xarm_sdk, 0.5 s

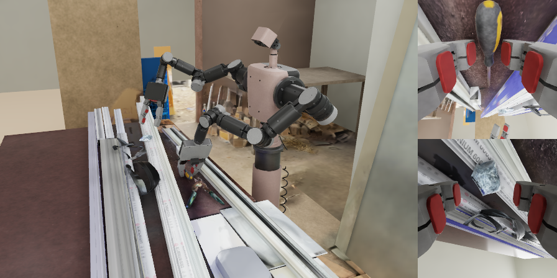R 531 -567 144, 35 31 -88, -66 75 0, 94. L 439 -56 18, 5 -55 -84, 100 -1 6, 46. Camera 946 1678 866, -32 -88 -34, -94 34 0
right.set_servo_cartesian([531.4, -567.2, 143.9, 179.9, 27.9, -138.6])
right.set_gripper_position(753)
left.set_servo_cartesian([439.2, -55.8, 18.0, 175.7, 33.0, 87.0])
left.set_gripper_position(372)

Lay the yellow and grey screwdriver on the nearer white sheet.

right.set_servo_cartesian([530.0, -566.2, 141.8, 179.6, 27.8, -138.6])
right.set_gripper_position(756)
left.set_servo_cartesian([438.5, -29.9, 15.8, 178.3, 25.3, 90.1])
left.set_gripper_position(388)
